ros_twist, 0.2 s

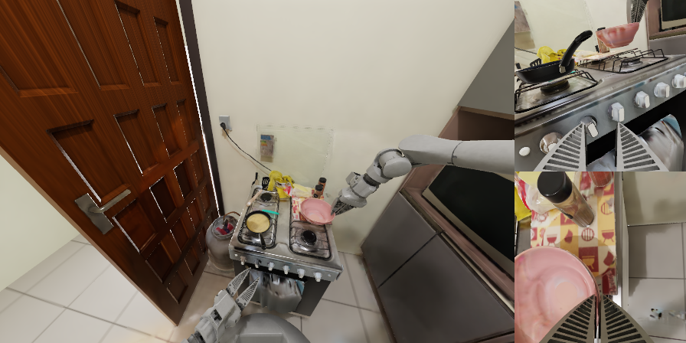R 551 -348 116, 21 21 -95, -19 -95 -25, 4. L 339 41 -24, 77 -60 -22, -64 -74 -21, 39. Base. Camera 51 25 665, 85 -1 -53, 0 -100 0

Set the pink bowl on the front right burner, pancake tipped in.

right_twist: {linear: {x: -0.036, y: 0.026, z: -0.001}, angular: {x: 0.04, y: -0.01, z: 0.00}}
right_gripper: {position: 0.000}
left_twist: {linear: {x: 0.000, y: 0.000, z: 0.000}, angular: {x: 0.00, y: 0.00, z: 0.00}}
left_gripper: {position: 0.040}
cmd_vel: {linear: {x: 0.000, y: 0.000}, angular: {z: 0.00}}
